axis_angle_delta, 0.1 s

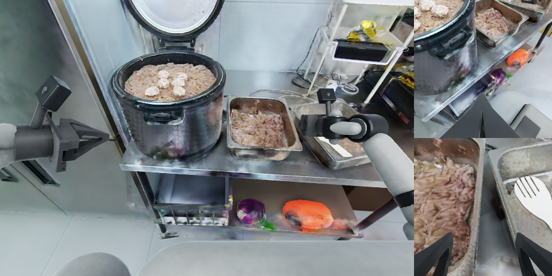R 585 -291 170, 77 -1 -64, 0 -100 1, 64. L 358 271 338, 59 -64 -50, -74 -67 -1, 0. Base. Camera 65 61 635, 70 0 -71, 0 -100 0

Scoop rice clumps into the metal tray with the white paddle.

right position: 0.0 0.0 0.0; rotation: 0.52 0.84 0.19 0.1; gripper: 6.3
left position: 0.0 0.0 0.0; rotation: 0.67 -0.53 0.51 0.1
base: 0.7 0.6 -0.2
